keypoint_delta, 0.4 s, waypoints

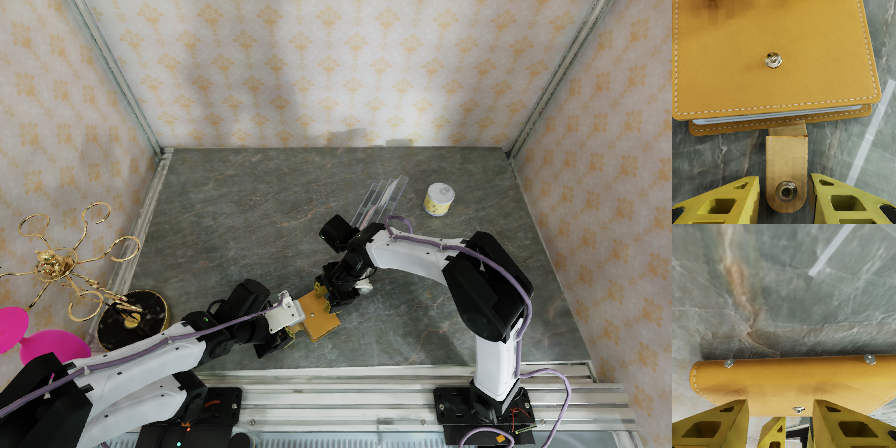R -16 799 317, -46 86 -24, 47 0 -88, 29. L -96 816 256, 54 81 25, 45 -3 -89, 20. Camera 829, 2 83 56, 100 -2 0

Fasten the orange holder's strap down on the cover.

R502504498503504503508503495 L511494504501497511504496503
